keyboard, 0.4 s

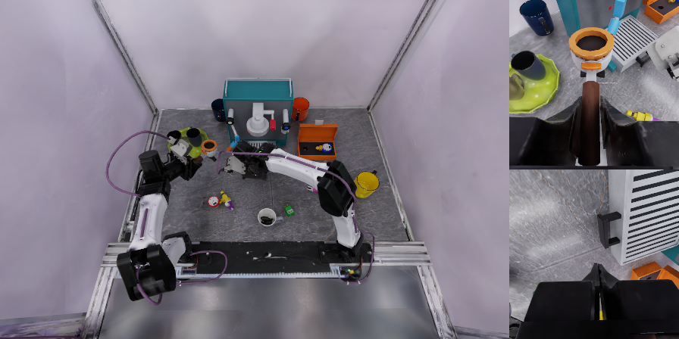R 17 862 468, -11 94 31, 12 -30 95, 0. L -232 769 475, 57 33 75, 79 3 -61, 22. Camera 951, -1 87 50, 100 1 0

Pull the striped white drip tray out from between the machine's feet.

R> a20 f8 w2 k1 q2 l2 L> a11 r5 w21 k1 q3 l2 x22
